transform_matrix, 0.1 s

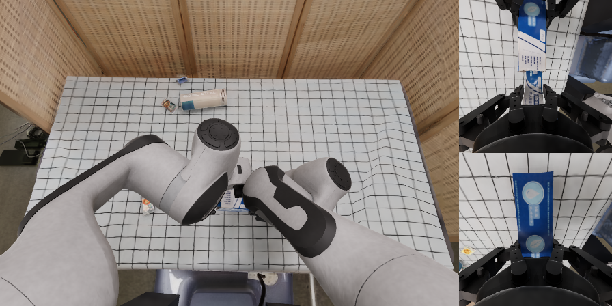R 398 -73 95, -4 42 -91, -100 -8 1, 50. L 385 60 170, -14 12 -98, -98 -15 12, 40. Camera 255 -5 857, 36 2 -93, 8 -100 1
right matrix: 0.071 -0.997 -0.041 0.398 -0.903 -0.081 0.423 -0.073 -0.425 0.007 -0.905 0.095; gripper: 0.050
left matrix: 0.138 -0.981 -0.136 0.385 -0.981 -0.154 0.117 0.060 -0.136 0.117 -0.984 0.170; gripper: 0.040

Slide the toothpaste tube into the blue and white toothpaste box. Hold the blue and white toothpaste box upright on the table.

right matrix: 0.070 -0.997 -0.041 0.398 -0.902 -0.080 0.423 -0.073 -0.425 0.007 -0.905 0.095; gripper: 0.010
left matrix: 0.154 -0.979 -0.137 0.392 -0.980 -0.169 0.109 0.047 -0.130 0.117 -0.985 0.163; gripper: 0.006
